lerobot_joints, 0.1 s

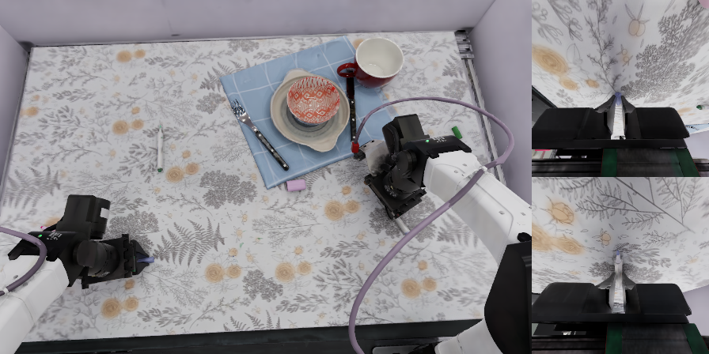R joints 6 109 70 -51 0 -24, 300 -285 13, 0 -2 -100, 51 -86 1, 11. L joints -5 84 41 -48 0 -102, 217 253 13, 0 0 -100, 99 13 0, 11. Camera 146 1 746, 32 -2 -95, -4 -100 0
{"right_j1.pos": 6.4, "right_j2.pos": 109.2, "right_j3.pos": 69.8, "right_j4.pos": -51.3, "right_j5.pos": 0.2, "right_j6.pos": -24.0, "right_grip.pos": 12, "left_j1.pos": -4.6, "left_j2.pos": 83.8, "left_j3.pos": 41.5, "left_j4.pos": -47.9, "left_j5.pos": 0.0, "left_j6.pos": -101.6, "left_grip.pos": 12}

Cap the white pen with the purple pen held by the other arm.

{"right_j1.pos": 6.4, "right_j2.pos": 108.2, "right_j3.pos": 70.1, "right_j4.pos": -52.5, "right_j5.pos": -0.3, "right_j6.pos": -24.0, "right_grip.pos": 0, "left_j1.pos": -4.4, "left_j2.pos": 82.2, "left_j3.pos": 41.8, "left_j4.pos": -50.2, "left_j5.pos": 0.0, "left_j6.pos": -101.4, "left_grip.pos": 0}
